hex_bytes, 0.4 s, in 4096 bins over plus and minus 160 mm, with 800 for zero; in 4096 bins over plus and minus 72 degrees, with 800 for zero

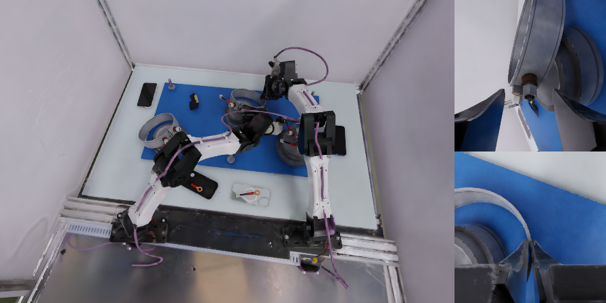R 153 877 746, -43 69 59, 90 33 26, 5. L 70 826 612, 15 40 90, 9 91 -42, 57. Camera 937, -1 88 47, 100 1 0

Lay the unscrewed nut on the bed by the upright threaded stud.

800800800800800800FFF80080A8027FF7FD8B7CDD
